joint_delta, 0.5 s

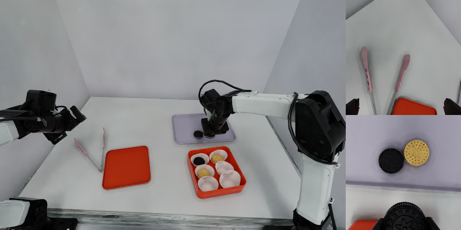R joints 35 112 87 -47 10 23, 376 -167 95, 34 4 -94, 18 -98 2, 46. L joints -5 62 46 -30 -2 -46, 314 389 182, 69 0 -72, 49 -73 47, 96. Camera -167 -9 655, 76 1 -64, 3 -100 1

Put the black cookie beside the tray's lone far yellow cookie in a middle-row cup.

R551324291553536574484
